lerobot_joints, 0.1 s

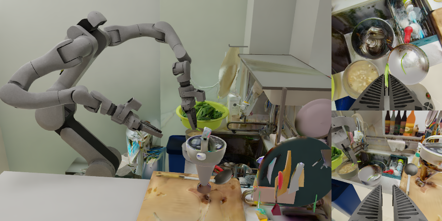R joints -115 -25 18 -161 28 -38 -3, 357 -205 210, 82 22 -53, 26 -97 0, 29. L joints -50 26 121 -94 -152 31 51, 523 42 147, 23 -3 -97, -32 -95 -5, 9. Camera 519 -1485 796, -10 93 -34, 99 10 0
{"right_j1.pos": -115.4, "right_j2.pos": -24.7, "right_j3.pos": 18.0, "right_j4.pos": -161.3, "right_j5.pos": 28.1, "right_j6.pos": -37.6, "right_j7.pos": -3.3, "right_grip.pos": 24, "left_j1.pos": -50.2, "left_j2.pos": 25.8, "left_j3.pos": 120.6, "left_j4.pos": -94.4, "left_j5.pos": -151.9, "left_j6.pos": 30.9, "left_j7.pos": 50.5, "left_grip.pos": 8}

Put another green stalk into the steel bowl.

{"right_j1.pos": -115.4, "right_j2.pos": -24.7, "right_j3.pos": 18.0, "right_j4.pos": -161.3, "right_j5.pos": 28.1, "right_j6.pos": -37.6, "right_j7.pos": -3.3, "right_grip.pos": 25, "left_j1.pos": -49.7, "left_j2.pos": 19.5, "left_j3.pos": 121.6, "left_j4.pos": -90.9, "left_j5.pos": -156.4, "left_j6.pos": 26.3, "left_j7.pos": 50.7, "left_grip.pos": 4}
